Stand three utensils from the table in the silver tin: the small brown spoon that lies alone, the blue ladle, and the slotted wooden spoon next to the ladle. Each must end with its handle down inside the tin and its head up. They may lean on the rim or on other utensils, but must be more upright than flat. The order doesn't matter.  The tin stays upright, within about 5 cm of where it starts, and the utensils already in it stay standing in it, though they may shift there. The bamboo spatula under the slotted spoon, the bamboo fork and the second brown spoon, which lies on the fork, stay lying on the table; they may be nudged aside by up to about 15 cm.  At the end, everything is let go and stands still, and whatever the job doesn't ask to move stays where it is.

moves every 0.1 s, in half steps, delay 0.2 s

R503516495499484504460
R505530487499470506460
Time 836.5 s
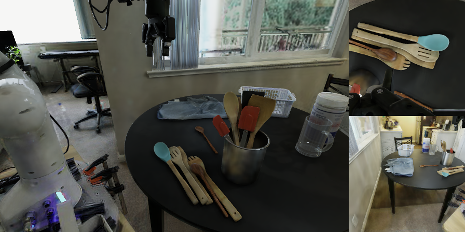C527 R487527403495597478439515578087e395458346

R509546482498458510460
R512556476498450510461
R513564472496448509471
R514568470494446507481
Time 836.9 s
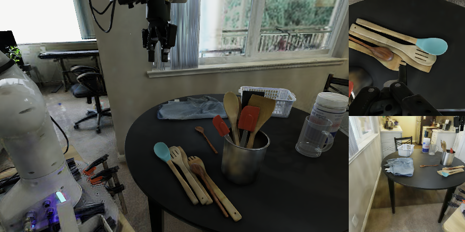C527 R488531401494597476427512567053e396458346

R514574468494444507491
R513580466494444507500
R513586464494444507500
R514590462494444507500
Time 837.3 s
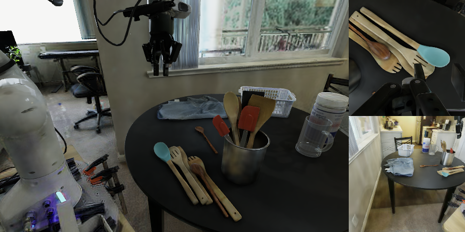C527 R490541398496596472411509546033e398458345

R514594462492446506500
R513596464492446506500
R509572473495460505500
R508572475495460503500
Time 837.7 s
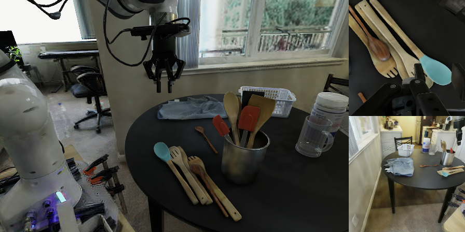C527 R492553393499595469403507524033e399458345

R511576474493458502500
R510566478496462501500
R508574475493462502500
R511580474493460502500
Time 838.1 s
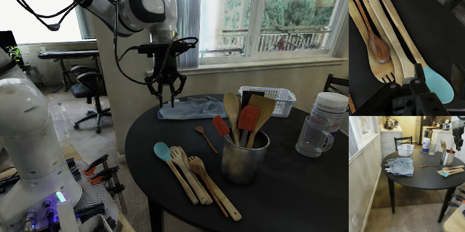C527 R494565389503594465400505503033e402458347

R510570478495464503500
R508578477493462502500
R510582478493460502500
R507574479494464500500
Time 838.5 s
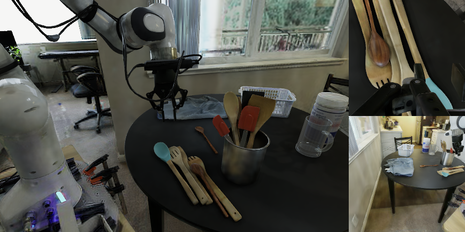C527 R496576386508593463401503486033e405458349

R507580479496466501500
R507584479496468501500
R510588476496468501500
R508594475496474501500
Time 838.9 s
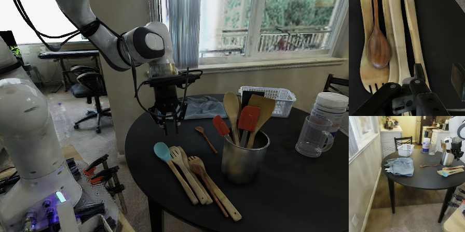C527 R497588384514591462405502470033e410458353

R508598477498480501500
R507594479500486502500
R506572485500494500500
R505562489
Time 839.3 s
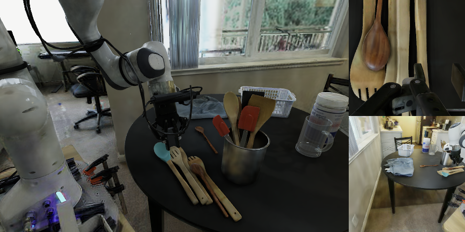C527 R498602381518591462409500458033e418459358

R506552493
R507544496
R509538496
R509532496
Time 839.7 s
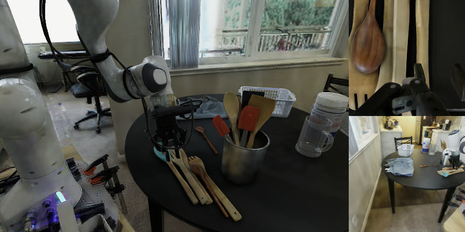C527 R498610380517591462410499457033e424460363

R511528497
R510524494
R510522494
R509520496
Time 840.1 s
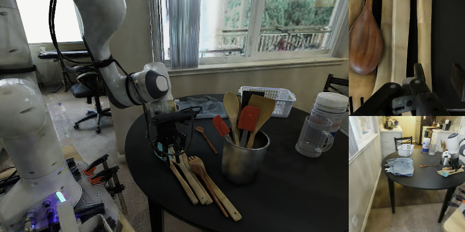C527 R498615380517591461410499457033e429462366

R509518496
R509514498
R507508498
R507504498
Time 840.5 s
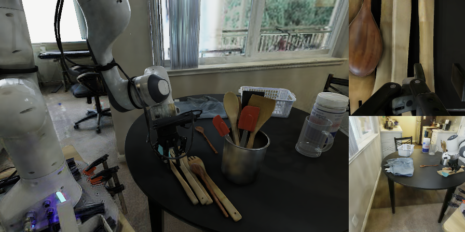C527 R498618379517591461410499457033e431463368

R507500496
R507498496
R505498497
R503498497
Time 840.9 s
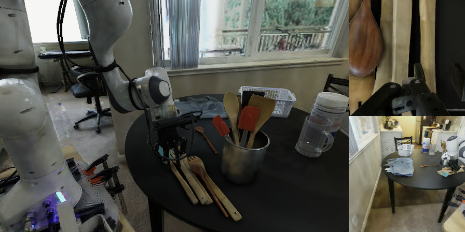C527 R499618379517591461409499458033e432463369

hold
hold
hold
hold
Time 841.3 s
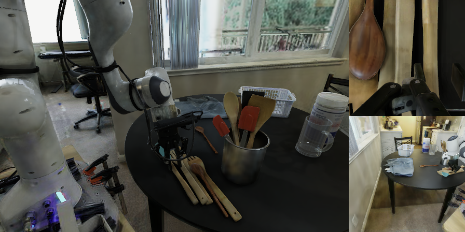C527 R500618379518591462409500458033e433463368

hold
R494504500
R491510502
R489512501
R491516502
R494520500
R498520501
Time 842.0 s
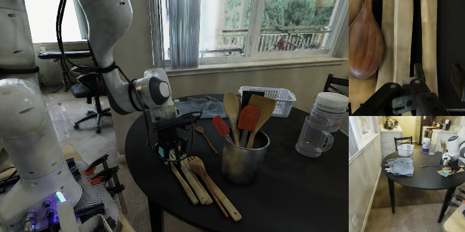C527 R499619379519591462409501458033e433464369

R498522501
R500520500
R504518501
R506516501
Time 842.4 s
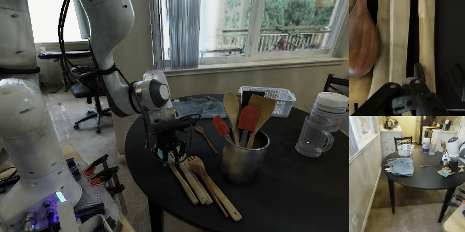C527 R498622379518591462409501458033e434464370

R508514502
R508514502
R508514502
R508514502
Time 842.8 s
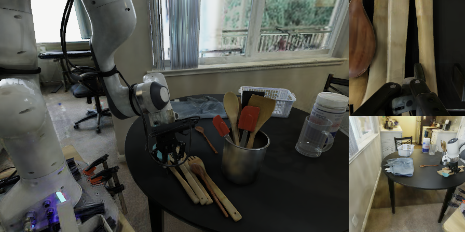C527 R497623379518591462409501458033e436465371

R508514502
R508514502
R510512502
R510510502
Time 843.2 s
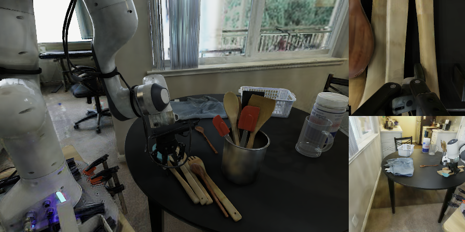C527 R497625379518591462409501458033e437466371

R500500500
hold
hold
hold
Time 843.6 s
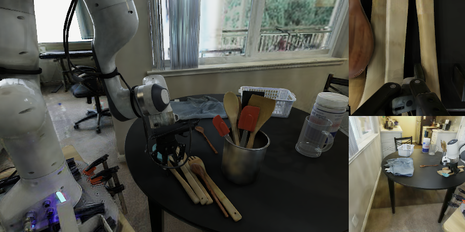C527 R497625379518591463409501458033e437466371

R500502500500500500466
R500504500500500500466
R500504500500500500470
R498506500500500500480
R498506500500500500483
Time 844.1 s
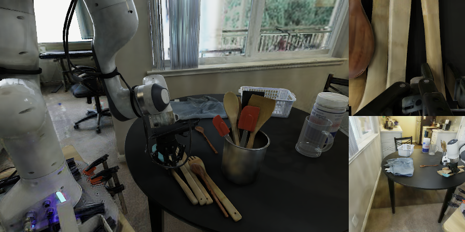C527 R498624379518591462409501458016e437466371

R498506501500500500483
R498506501500500500483
R498506501
R498506501
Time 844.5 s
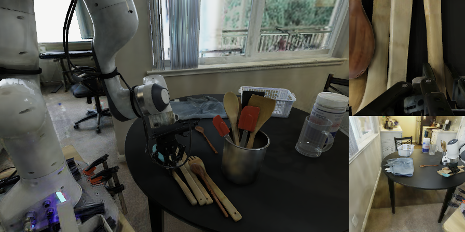C527 R498624379519591462409501458016e437466371

R498506501
R498484500
R498464500
R499424498501500502490
R498386493
R500348484511502507490
R499326479520502511490
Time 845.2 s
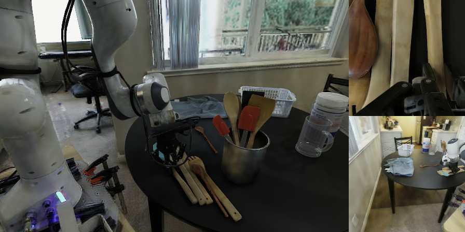C527 R499620379518591463409502459016e432464368

R493362480518500511490
R498368477530502514490
R503374478539504518490
R521372483546504522490
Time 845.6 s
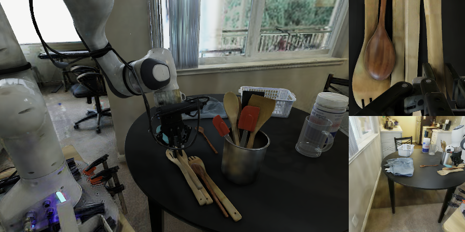C527 R502602378515594469408502461016e419459357

R538366487550504521490
R554366499552502521490
R564370510554502522490
R575376521557502520490
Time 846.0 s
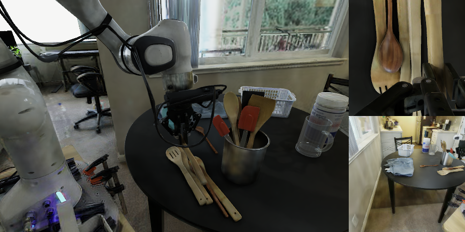C527 R509583373505600493405503468016e409458345

R586380528557500520490
R596384530555500518490
R605386533553500517490
R613392534554500516490
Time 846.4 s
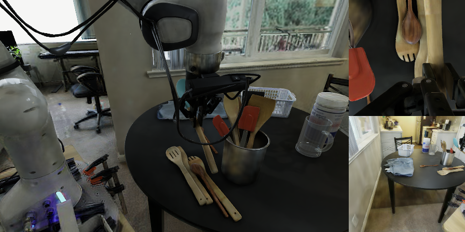C527 R520566373497598521403503475016e412458342

R618396538554498514490
R619404536553498511490
R617410534551496509490
R611422528548496506490
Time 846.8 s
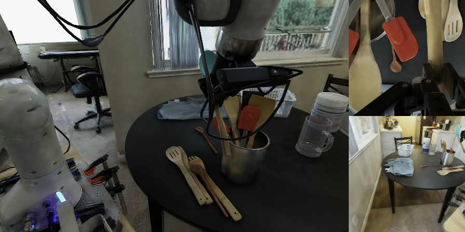C527 R534551375492587548402501482016e424460350

R603432524549496504490
R593444523545496503490
R585450523543494500490
R577460532537492499490
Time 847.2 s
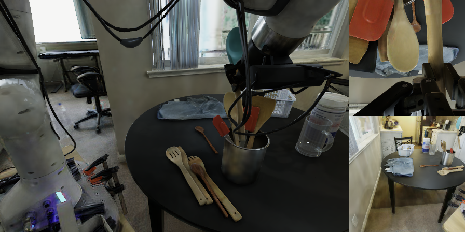C527 R546542376491575565401499487016e438464358

R568468542532492496490
R556482549522490495490
R546492555516488494490
R533504549514488493490
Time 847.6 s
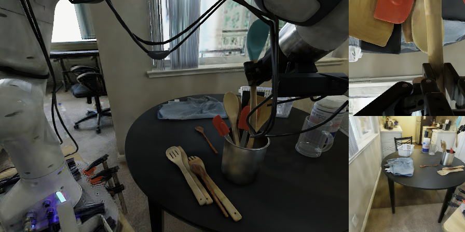C527 R557540378491565576401498490016e451472361

R524510543514490493490
R515518533514490493490
R512522526512492493490
R513528522513492491490
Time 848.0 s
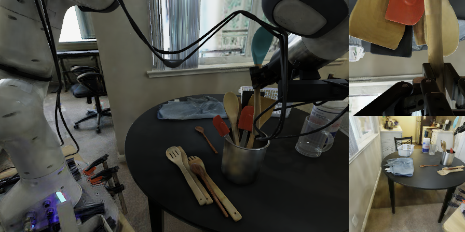C527 R560544382489564576401497489016e456476362

R513536522513492489490
R517550521513494489490
R520556519515494489490
R520554519515494489490
